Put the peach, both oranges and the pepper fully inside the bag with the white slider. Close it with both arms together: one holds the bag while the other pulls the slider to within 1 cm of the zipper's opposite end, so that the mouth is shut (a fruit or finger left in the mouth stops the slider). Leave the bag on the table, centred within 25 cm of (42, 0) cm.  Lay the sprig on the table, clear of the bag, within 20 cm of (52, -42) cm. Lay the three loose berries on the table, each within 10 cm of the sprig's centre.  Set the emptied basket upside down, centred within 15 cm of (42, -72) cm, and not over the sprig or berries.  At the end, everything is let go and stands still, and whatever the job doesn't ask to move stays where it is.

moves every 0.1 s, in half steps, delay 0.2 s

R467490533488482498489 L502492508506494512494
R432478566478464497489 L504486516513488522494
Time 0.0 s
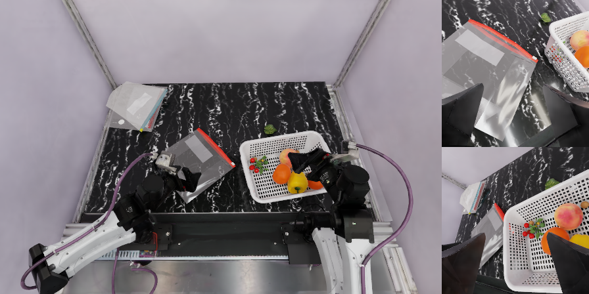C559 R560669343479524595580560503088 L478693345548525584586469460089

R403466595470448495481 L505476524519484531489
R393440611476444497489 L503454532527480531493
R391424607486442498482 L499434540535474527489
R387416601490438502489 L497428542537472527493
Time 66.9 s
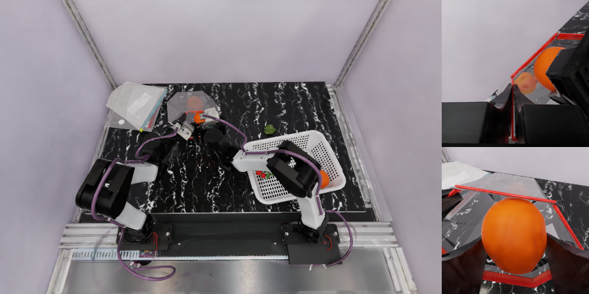C559 R480695397474508596596504526076 L472684397552486584572559465002

R524530517496508494500 L506488496504504496500
R520534511494506492500 L506488496504504496500
R516538508494506490500 L504488496504502496500
R514536504494504490500 L502488498
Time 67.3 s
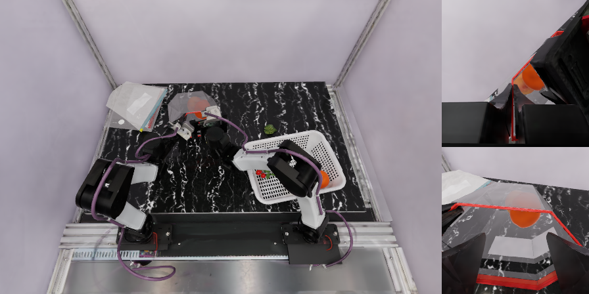C559 R480693399475505597597507525087 L473684397554487583572559463002

R525506475494504492500 L500488498
R537474447494504492500 L500488500
R560450420494504492500 L498488500
R577428402496504494500 L492488502506496498499
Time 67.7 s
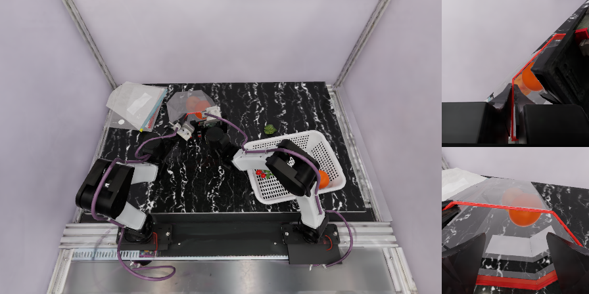C559 R481695399475506597597506525087 L474684396555487582572558461003

R589418402496502496500 L484496506504492502499
R598422407494500496500 L482506508498490504499
R606448421482490486500 L482516510494490506500
R608472431469482477500 L484522510492490506500
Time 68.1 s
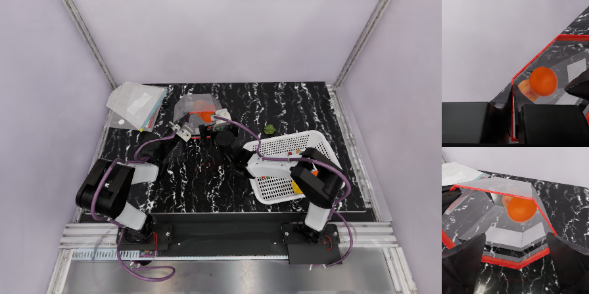C559 R494685386476510597597502524087 L476680395558480579572557462001

R594484439463472475500 L490528508490494508500
R578494438459462475500 L498528504490498508500
R566512430455456473495 L500528502490500508500
R562516430453452473495 L502526502490500506500
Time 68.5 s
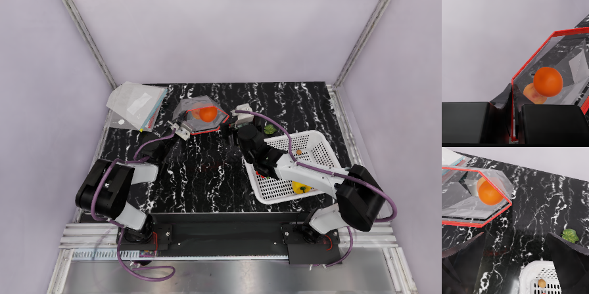C559 R516682381478527594597493524087 L474679396555479581574558465001

R566510428453448473500 L502522502492500504500
R568500428455444475500 L502514500494502502500
R576502426453442475500 L502508500
R580508422451438473500
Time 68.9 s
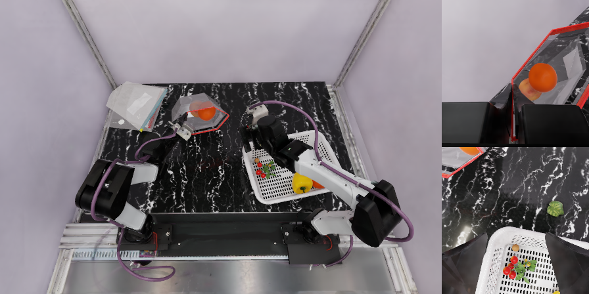C559 R534689375475556579592487538083 L474682396555484582572558463001

R576512422453438473500
R570516424455436475500 L504498498
R566522428455438475500 L504498498
R568524432455438477500
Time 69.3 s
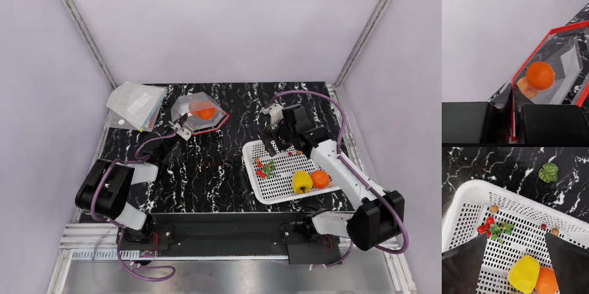C559 R554693367475579556582486555083 L474683396554485582572558463001

R572520438457442477500
R575516444459442479500
R577516446459444479500
R579516450461444479500
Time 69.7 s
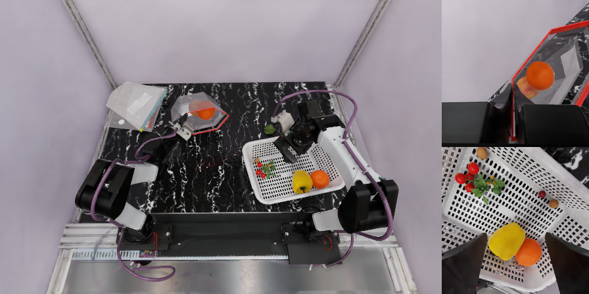C559 R571699358481594527569493572083 L474683396554485582572558463001

R585518452461446475500
R591518456461448473500
R597516459461448471500
R601516463461450469500
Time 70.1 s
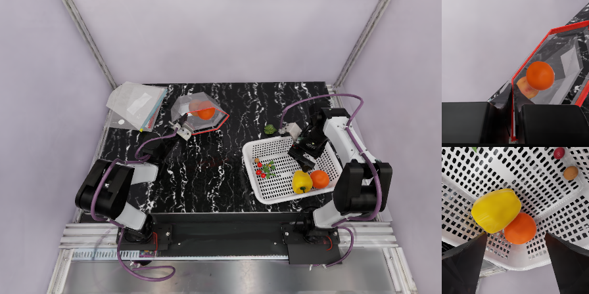C559 R585704352488599504557504582083 L474683396554485582572558463001

R567502478475458479500
R534492491488468488500
R502482498498478496500
R490482500502484500500
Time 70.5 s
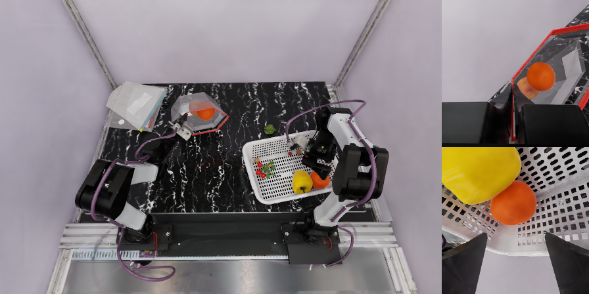C559 R600708347503598483544514588083 L474682396554484582573558463001

R486484502504488502500
R484484502504490504500
R484484502504492504500
R486484502506494504500
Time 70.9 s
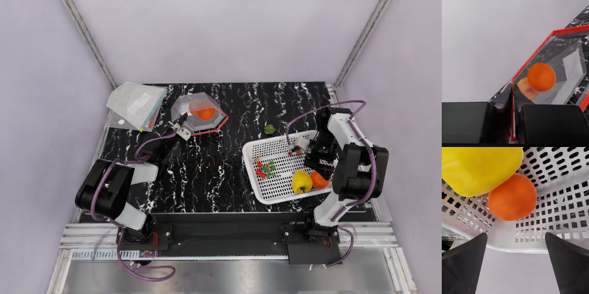C559 R602708347505598481540516590083 L474682396555484582573558463001

R490486504506496502500
R494490506
R496498504
R496504502
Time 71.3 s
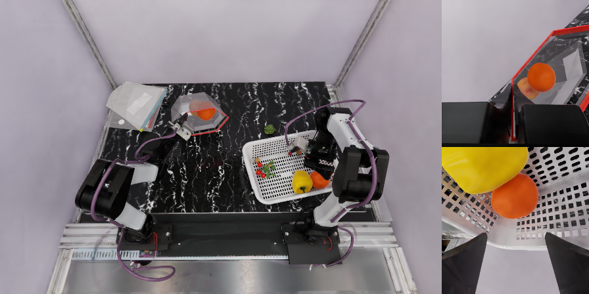C559 R601706347506598482537514592083 L474682396555484582573558463001

R496506500
R496506500
R498504500
R498504500
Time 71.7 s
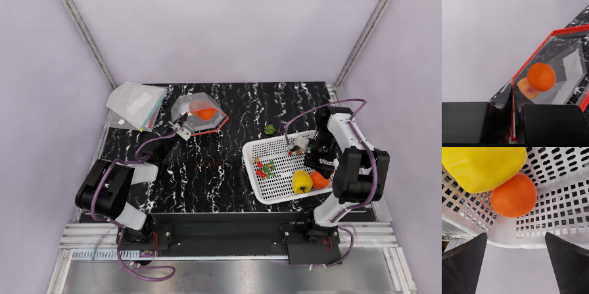C559 R600705347505598483537514592083 L474682396555484582573558463001

R500504500
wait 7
R498514500492482504500
R496524500486466508500
R494536500480446513500
R492542498476434515500
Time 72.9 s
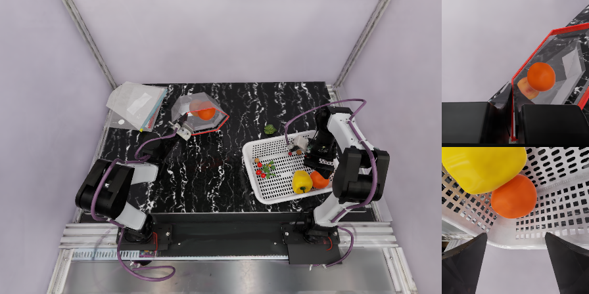C559 R600706348505598482534515593083 L474682396555484582573558463001

R494546492478436515500
R498546490480440513500
R504554484486458508500
R508560482490470504500
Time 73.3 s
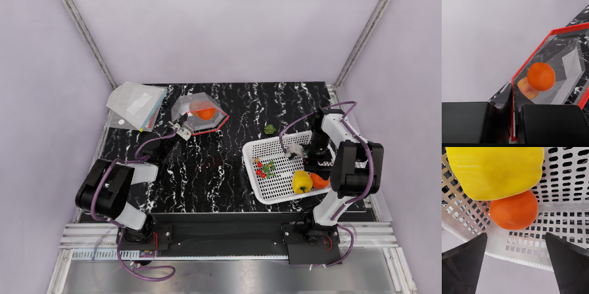C559 R599713348503596473507526596083 L474682396555484582573558463001

R509560480494480500500
R512554484498486498500
R512542490500490498500
R512532494502494498500
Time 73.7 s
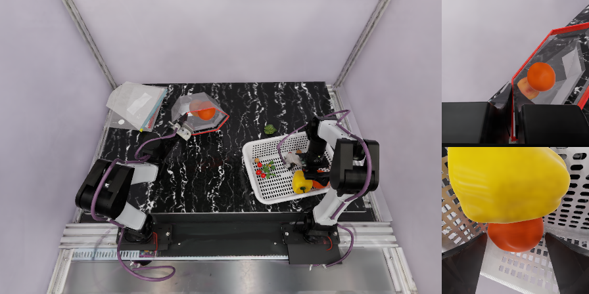C559 R599721345503595469496531595083 L474682396555484582573558463001

R510518498500494498500
R508508498500494498500
R508502498498494496500
R508500496496494496500
